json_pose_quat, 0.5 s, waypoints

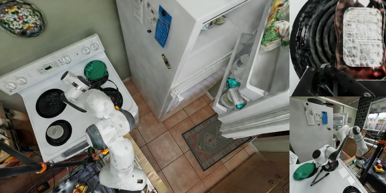R 539 -124 19, -38 -28 -88, -59 81 0, 77. Camera 50 -181 1073, 28 -20 -94, -59 -81 0
{"arm": {"position": [0.539, -0.124, 0.019], "rotation": [0.231, 0.301, -0.922, 0.074], "gripper": 0.077}}

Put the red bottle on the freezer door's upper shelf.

{"arm": {"position": [0.525, -0.137, 0.110], "rotation": [0.226, 0.256, -0.937, 0.069], "gripper": 0.038}}
